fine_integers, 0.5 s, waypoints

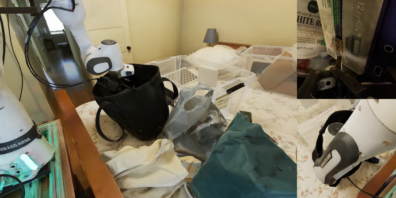R 475 193 114, 18 19 -96, -36 93 12, 74. Camera 195 -548 545, 45 74 -51, 84 -54 -4
47514,19332,11361,-5204,28695,2316,7370

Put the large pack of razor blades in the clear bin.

46829,15602,11985,-6301,28967,-820,4989
